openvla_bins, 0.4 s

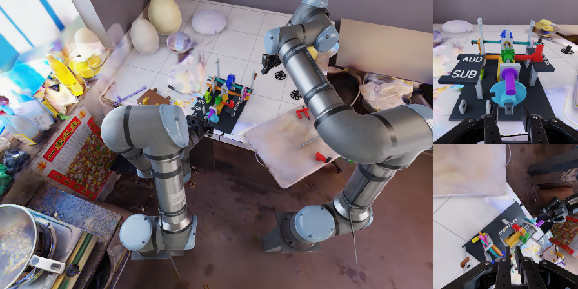R 206 -315 998, -39 49 78, -81 23 -54, 12. L -49 -108 1163, 39 -45 80, 90 37 -23, 38. Camera 1068, -2 -47 -89

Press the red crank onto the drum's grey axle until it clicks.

150 110 105 128 132 136 37 128 128 128 128 128 128 108
